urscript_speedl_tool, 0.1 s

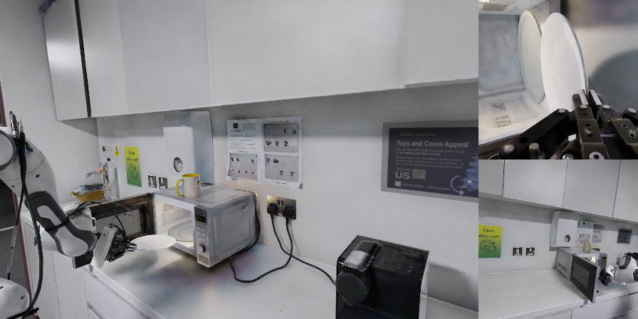R -446 488 1051, 62 45 65, -31 90 -32, 6. Camera 580, 0 14 99, 100 4 0

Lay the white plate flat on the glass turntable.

speedl(in_tool([0.000, 0.000, 0.000, 0.00, 0.00, 0.00]), a=5)
rq_move(255)
